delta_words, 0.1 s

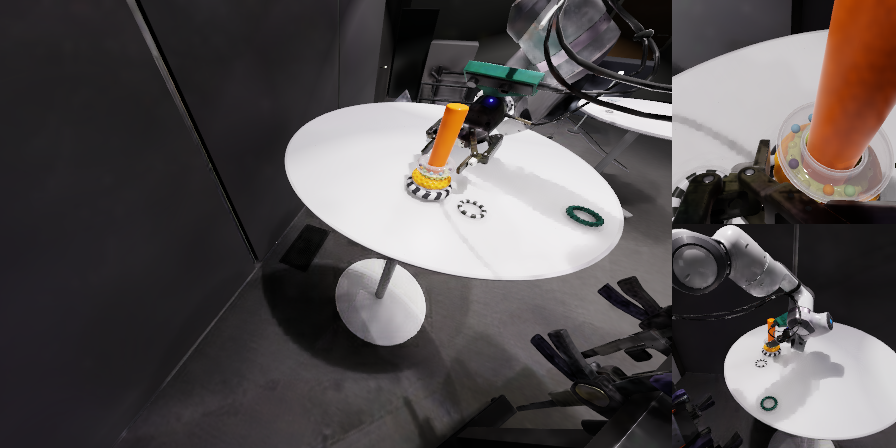R 238 256 437, -68 54 -50, -58 2 81, 88. Camera 329, 1 73 69, 100 -1 0

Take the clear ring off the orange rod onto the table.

R left 13 down 5 near 5 cw 2 tipleft 1
